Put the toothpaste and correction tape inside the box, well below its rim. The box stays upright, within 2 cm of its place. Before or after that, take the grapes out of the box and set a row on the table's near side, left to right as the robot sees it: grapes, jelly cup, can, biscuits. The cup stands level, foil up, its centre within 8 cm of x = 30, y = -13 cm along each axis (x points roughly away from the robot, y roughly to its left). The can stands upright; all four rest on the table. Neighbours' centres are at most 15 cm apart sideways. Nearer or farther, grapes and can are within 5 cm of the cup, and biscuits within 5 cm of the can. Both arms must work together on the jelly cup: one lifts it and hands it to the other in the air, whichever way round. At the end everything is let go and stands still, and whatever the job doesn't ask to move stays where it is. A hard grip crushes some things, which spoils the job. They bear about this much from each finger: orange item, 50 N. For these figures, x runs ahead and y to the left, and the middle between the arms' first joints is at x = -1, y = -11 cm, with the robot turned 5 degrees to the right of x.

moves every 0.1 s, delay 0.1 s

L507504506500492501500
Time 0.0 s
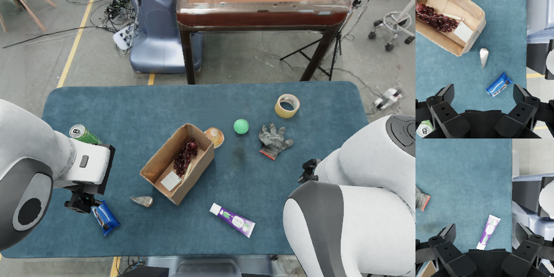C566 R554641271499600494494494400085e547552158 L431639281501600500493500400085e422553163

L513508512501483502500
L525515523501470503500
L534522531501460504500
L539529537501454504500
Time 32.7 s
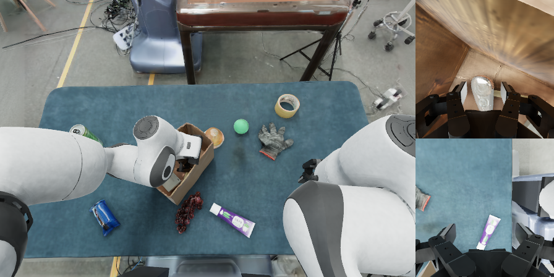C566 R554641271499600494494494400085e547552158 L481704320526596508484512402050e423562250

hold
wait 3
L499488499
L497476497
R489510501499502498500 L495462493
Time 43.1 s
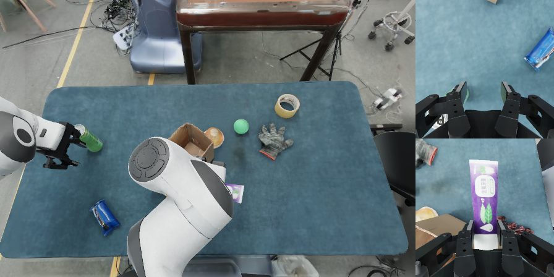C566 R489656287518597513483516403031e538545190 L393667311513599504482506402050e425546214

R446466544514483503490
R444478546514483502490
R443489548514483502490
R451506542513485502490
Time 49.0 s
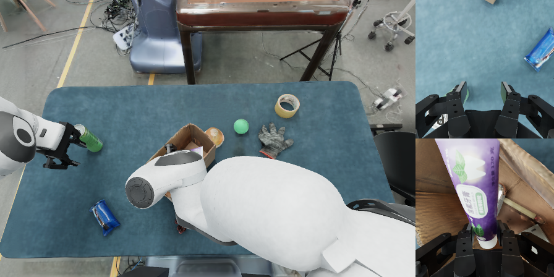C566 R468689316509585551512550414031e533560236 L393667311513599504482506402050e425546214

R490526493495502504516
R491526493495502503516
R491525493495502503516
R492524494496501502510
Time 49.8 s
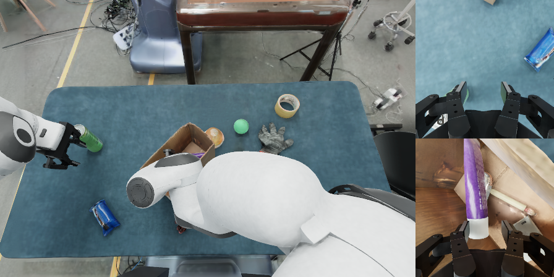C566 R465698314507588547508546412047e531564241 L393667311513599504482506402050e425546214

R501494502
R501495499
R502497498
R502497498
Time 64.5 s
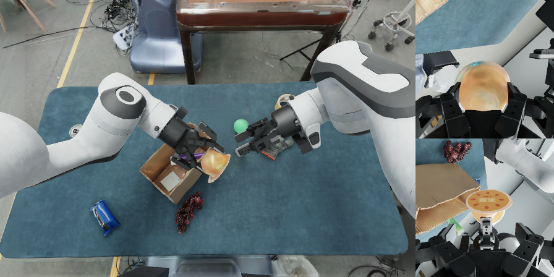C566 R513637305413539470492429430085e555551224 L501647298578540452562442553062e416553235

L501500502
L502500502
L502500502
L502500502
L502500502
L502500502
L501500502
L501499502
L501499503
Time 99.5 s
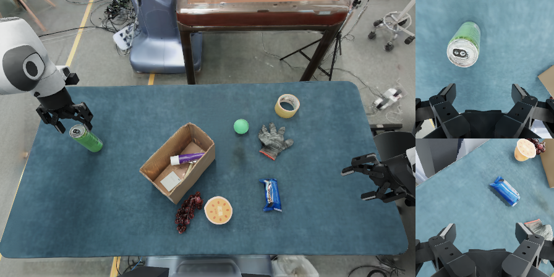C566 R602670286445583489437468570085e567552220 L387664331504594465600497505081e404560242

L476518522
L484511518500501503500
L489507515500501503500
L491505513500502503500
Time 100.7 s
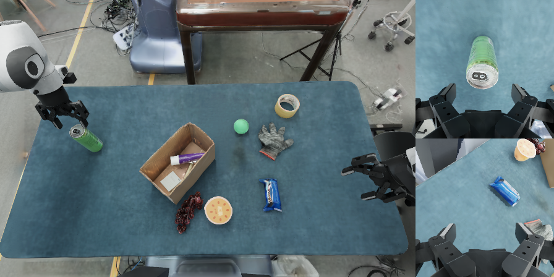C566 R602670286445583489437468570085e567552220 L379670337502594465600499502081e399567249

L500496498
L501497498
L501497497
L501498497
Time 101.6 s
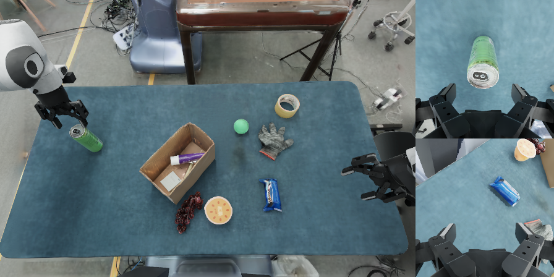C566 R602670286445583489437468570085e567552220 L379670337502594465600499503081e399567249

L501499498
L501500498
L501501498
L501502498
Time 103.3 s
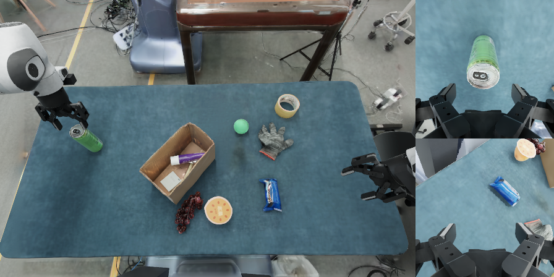C566 R602670286445583489437468570085e567552220 L379672336501594466600500503081e399566249

L499544504
L499540505
L499528506
L499517507
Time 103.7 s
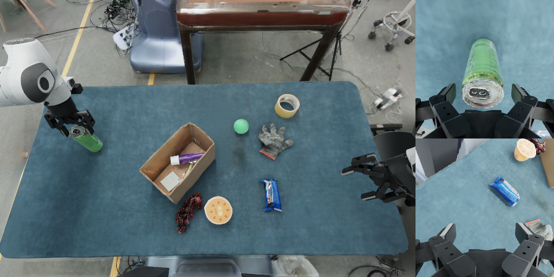C566 R602670286445583489437468570085e567552220 L379684335502594465600499503081e398569251

L499509507
L498505507
L498504507
L498504507
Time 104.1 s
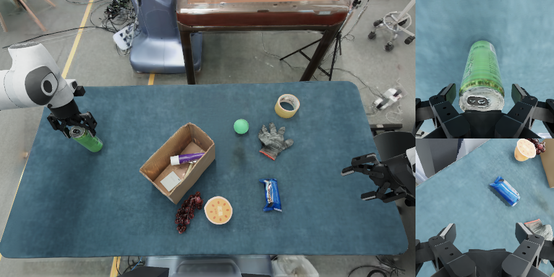C566 R602670286445583489437468570085e567552220 L379685335502594465600499503081e397570252

L498504506500500501460
L499504506500499500460
L499504505500499500460
L499503504500500499460
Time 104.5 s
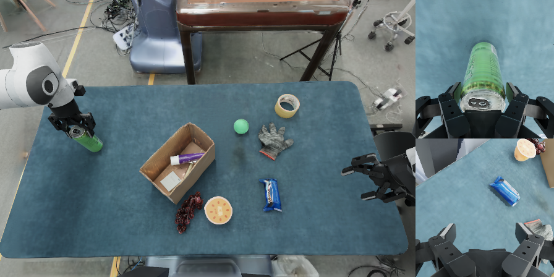C566 R602670286445583489437468570085e567552220 L379685336501594465600500503055e397570252

L500503502500500499460
L500503501499500499460
L500503501499500499460
L501503501
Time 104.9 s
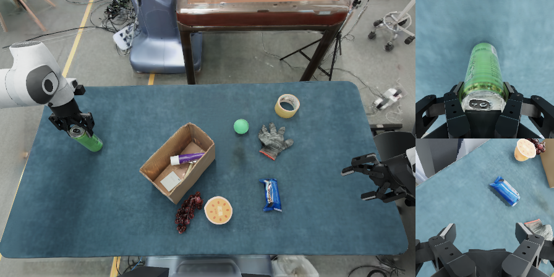C566 R602670286445583489437468570085e567552220 L379685337501594465600500504055e397571252

L501503501
L501503500
L501503500
L501503500
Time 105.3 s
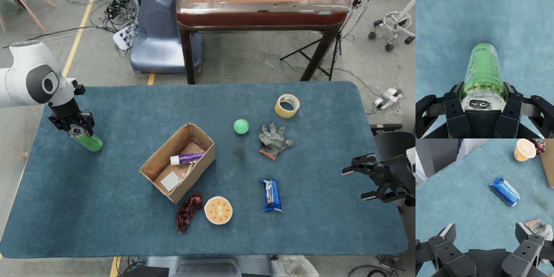C566 R602670286445583489437468570085e567552220 L379685337501594465600500504055e397571253

L501503500
L501503500
L501503500
L501503500
L501503500
L501503500
L501503500
L503488499
L505474498
L516452493
L527430488
L539412481
L546402474
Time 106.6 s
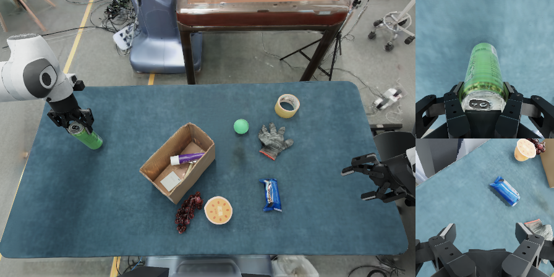C566 R602670286445583489437468570085e567552220 L381678338501594465600500503055e399569251

L553403468
L558411462
L565425457
L569436454
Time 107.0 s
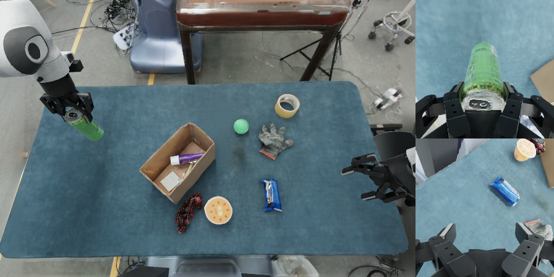C566 R602670286445583489437468570085e567552220 L398650334502594466600499503055e408558241

L575449452
L578458450
L581468449
L581476448
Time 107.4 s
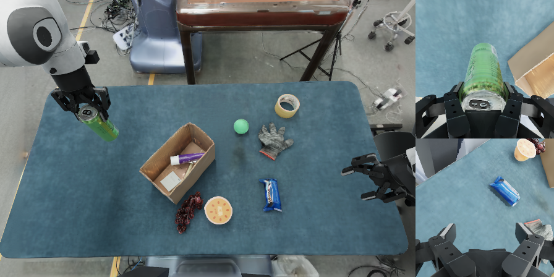C566 R602670286445583489437468570085e567552220 L417639327502594466600499503055e417552232

L581483448
L581487448
L580490449
L579491451
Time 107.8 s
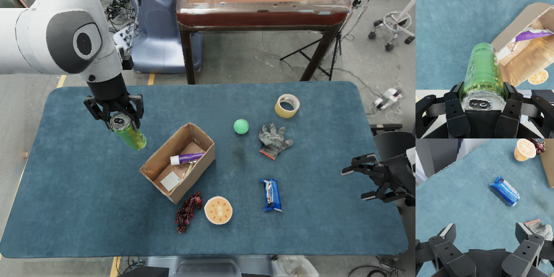C566 R602670286445583489437468570085e567552220 L443635317502594465600499502055e425548224

L578491452
L577492454
L577492455
L577493456
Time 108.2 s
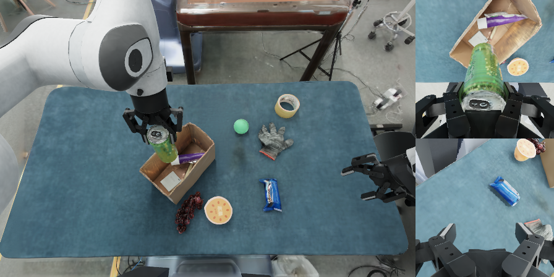C566 R602670286445583489437468570085e567552220 L468633307502593464600499502055e431547219

L576497458
L576501459
L574511460
L573521461
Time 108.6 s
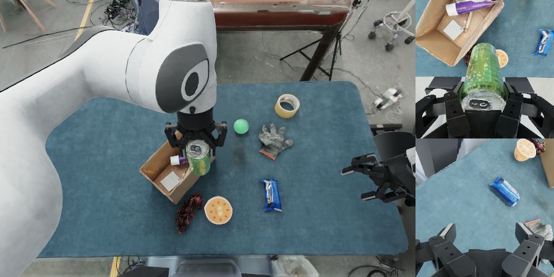C566 R602670286445583489437468570085e567552220 L493632297501594465600500502055e435547217

L569537463
L565550466
L555564470497499499490
L546574475e509515542
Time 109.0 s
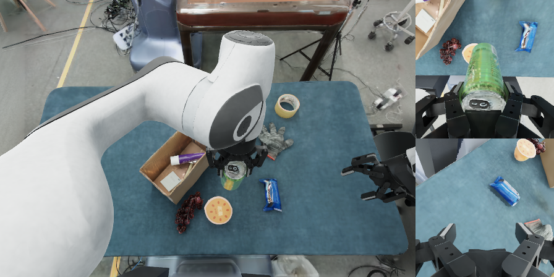C566 R602670286445583489437468570085e567552220 L514641287501595467600500503055e438549220

L535578479e511518544
L527579481
L518570485
L512560489
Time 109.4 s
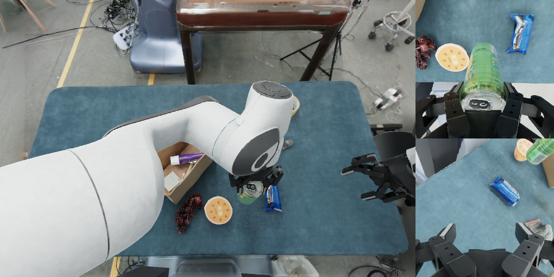C566 R602670286445583489437468570085e567552220 L527664281502594465600499503055e440554234

L505544494
L501533497
L498522498
L496515499
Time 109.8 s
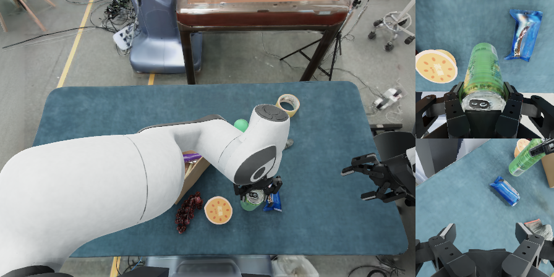C566 R602670286445583489437468570085e567552220 L530680279502593463600499503055e443560244

L495509498
L495506498
L495505497
L495505497
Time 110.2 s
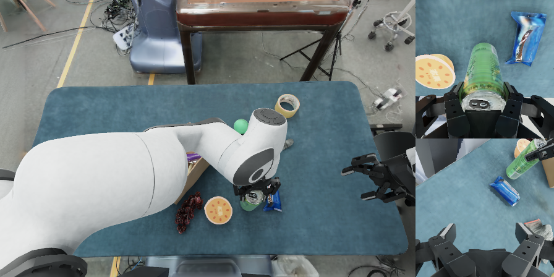C566 R602670286445583489437468570085e567552220 L531684279502593463600499503055e444562246

L495505496
L494505496
L494505497
L494504497
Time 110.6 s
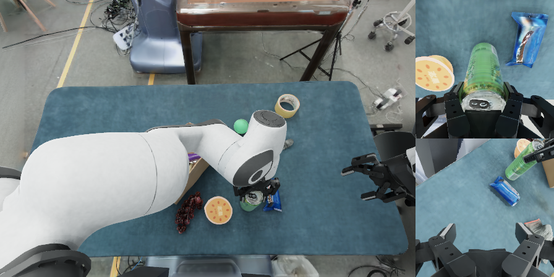C566 R602670286445583489437468570085e567552220 L531685279502593464600499503055e444563247

L494503497
L494503497
L494503497
L494503497
L494503497
L494503497
L494503497
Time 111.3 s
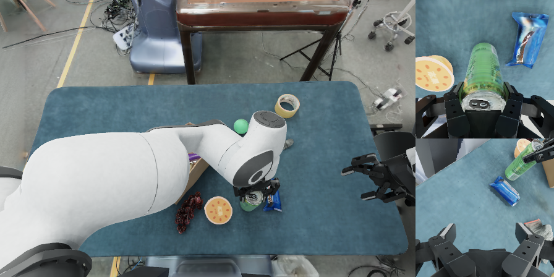C566 R602670286445583489437468570085e567552220 L531686279502593464600499504055e444563247

L494503497
L494503497502500501530
L494503497502500501530
L494503497502500501530
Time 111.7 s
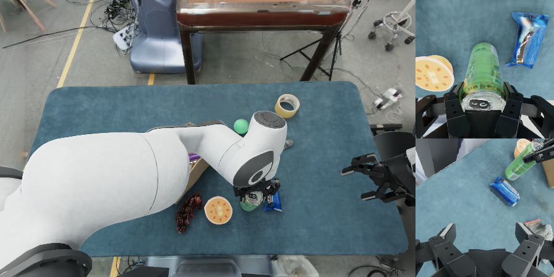C566 R602670286445583489437468570085e567552220 L531686279502593464600499504058e444563247

L494502497501500501524
L494499498501500501511
L496497500
L497495501
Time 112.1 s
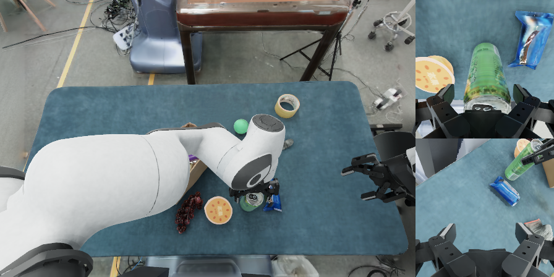C566 R602670286445583489437468570085e567552220 L530687278502593464600499504085e444563247

L498495501
L498496500
L498497499
L499499499
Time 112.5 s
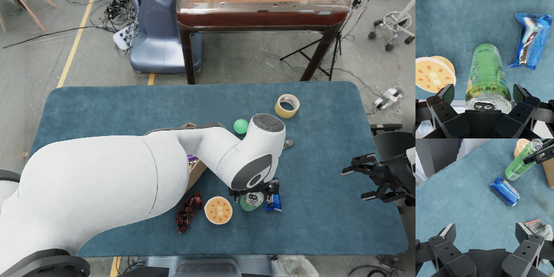C566 R602670286445583489437468570085e567552220 L530686279502594466600500504085e444562246

hold
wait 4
L503488503
L506475506
L506457510
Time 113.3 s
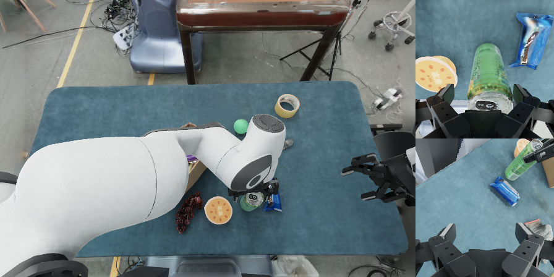C566 R602670286445583489437468570085e567552220 L529686279501594466600500503085e444561245

L506441513
L495431513500500499500
L483427512501501499500
L456439507503501498500
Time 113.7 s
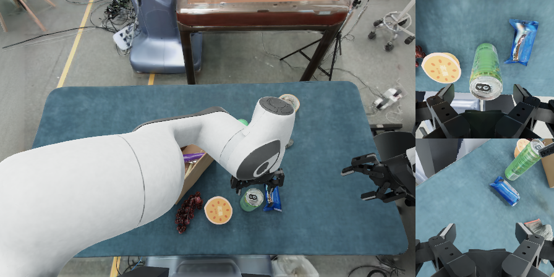C566 R602670286445583489437468570085e567552220 L530672283500594467600501505085e443558239

L434453502504502498500
L416468497505502499500
L406478492506502500500
L404483488506502501500
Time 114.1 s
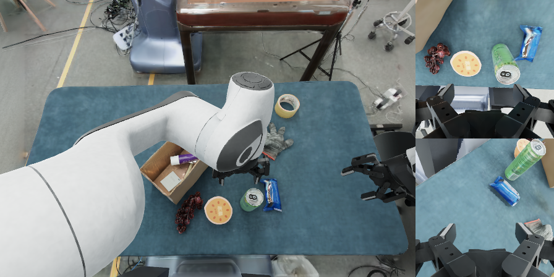C566 R602670286445583489437468570085e567552220 L510657286502596471600499505085e438549220

L405484488507502501500
L409483488507502500500
L414483488507502499500
L425485489506502499500e497504438
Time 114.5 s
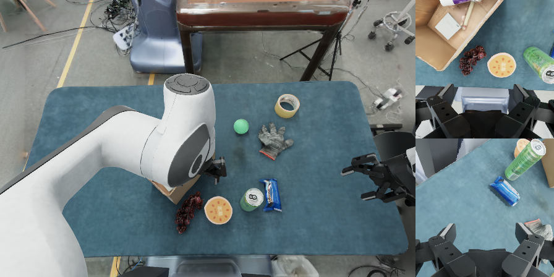C566 R602670286445583489437468570085e567552220 L482652285500597477600501505085e438546198

L436488489505502499500e497505450
L453492490503502498500
L466495491502503499500
L481497492500504499500
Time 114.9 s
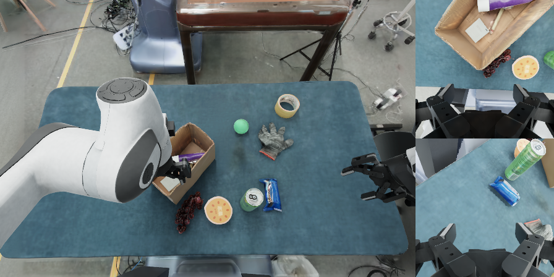C566 R602670286445583489437468570085e567552220 L464649284501598482600500507085e437547185

L491499494500504499500
L497500495499504500500
L499500496499504500500
L500500496499504500500
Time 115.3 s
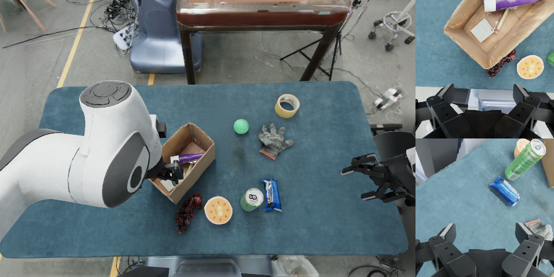C566 R602670286445583489437468570085e567552220 L462649283501598483600500507085e437547183

L500500496499504500500
L500500497499503500500
L500499498
L500499499
